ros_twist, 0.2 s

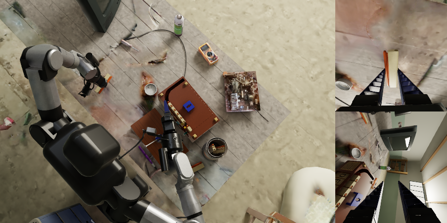R 406 -39 316, 51 82 -25, 11 22 97, 44. L 281 360 50, 1 -5 -100, -20 98 -5, 35. Camera 210 -256 1451, 15 16 -97, 70 -71 -1

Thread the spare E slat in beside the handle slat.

right_twist: {linear: {x: -0.088, y: -0.133, z: -0.180}, angular: {x: -0.19, y: 0.08, z: 0.80}}
right_gripper: {position: 0.044}
left_twist: {linear: {x: -0.012, y: 0.021, z: -0.087}, angular: {x: 0.13, y: -0.02, z: 0.04}}
left_gripper: {position: 0.000}
